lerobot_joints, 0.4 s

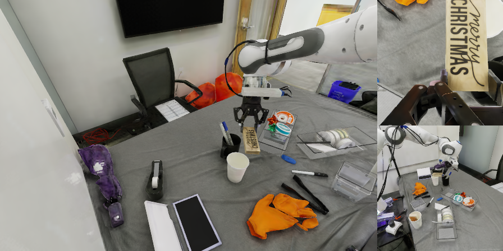R joints 17 50 -25 -72 35 95 25, 659 79 170, -32 30 -90, 65 76 2, 52. Camera 307 606 660, 66 -43 -61, -56 -82 -3
{"j1.pos": 17.1, "j2.pos": 50.1, "j3.pos": -25.3, "j4.pos": -71.7, "j5.pos": 35.2, "j6.pos": 95.2, "j7.pos": 24.9, "grip.pos": 60}

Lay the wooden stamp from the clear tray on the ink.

{"j1.pos": 33.8, "j2.pos": 35.3, "j3.pos": -25.9, "j4.pos": -100.6, "j5.pos": 47.6, "j6.pos": 119.4, "j7.pos": 53.0, "grip.pos": 14}
